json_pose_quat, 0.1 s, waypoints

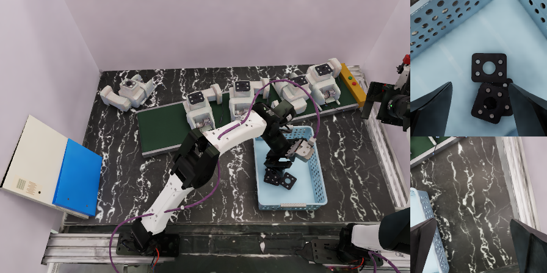R 332 -381 263, 68 -16 -72, -23 -97 0, 89. L 253 -144 73, -43 -60 -67, -82 57 1, 65. Camera -182 65 968, 52 7 -85, 5 -100 -5
{"right": {"position": [0.332, -0.381, 0.263], "rotation": [0.042, 0.921, -0.107, 0.373], "gripper": 0.089}, "left": {"position": [0.253, -0.144, 0.073], "rotation": [0.360, 0.427, -0.809, 0.183], "gripper": 0.065}}

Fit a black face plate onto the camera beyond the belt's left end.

{"right": {"position": [0.331, -0.382, 0.264], "rotation": [0.042, 0.919, -0.106, 0.378], "gripper": 0.090}, "left": {"position": [0.242, -0.144, 0.073], "rotation": [0.382, 0.424, -0.803, 0.172], "gripper": 0.064}}
